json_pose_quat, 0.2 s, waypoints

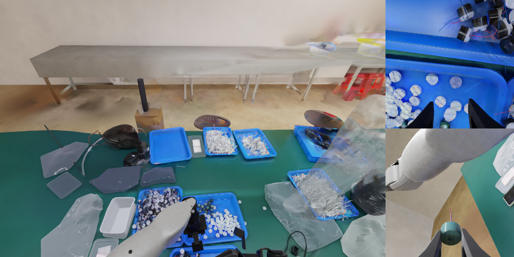R 317 -18 304, 0 100 1, 49 1 -87, 18. L 477 25 103, -10 -18 -98, -16 97 -16, 32. Base. Camera 155 60 991, 78 -1 -62, 0 -100 1
{"right": {"position": [0.317, -0.018, 0.304], "rotation": [0.687, -0.682, -0.177, -0.178], "gripper": 0.018}, "left": {"position": [0.477, 0.025, 0.103], "rotation": [0.056, 0.077, -0.992, 0.087], "gripper": 0.032}, "base": [0.000, 0.000, 0.000]}

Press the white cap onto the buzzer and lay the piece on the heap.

{"right": {"position": [0.317, -0.019, 0.304], "gripper": 0.013}, "left": {"position": [0.492, 0.030, 0.085], "rotation": [0.017, 0.053, -0.998, 0.031], "gripper": 0.033}, "base": [0.000, 0.000, 0.001]}
